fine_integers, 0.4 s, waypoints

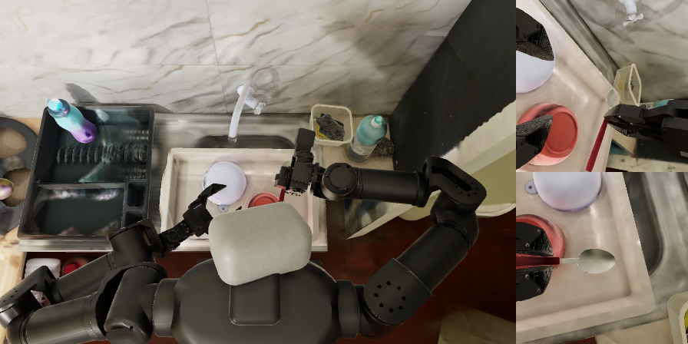R 340 -79 122, 15 10 -98, -20 -97 -13, 11. L 303 79 135, 60 -64 -48, -78 -59 -20, 71. Camera 28 -10 1215, 31 1 -95, 1 -100 -1
34024,-7863,12202,-29999,3217,-2086,1109,30284,7851,13487,21511,-12359,14013,7144

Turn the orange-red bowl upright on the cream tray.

34387,-13675,11276,-30996,640,-3764,0,30981,4536,14063,23199,-13615,10335,9043
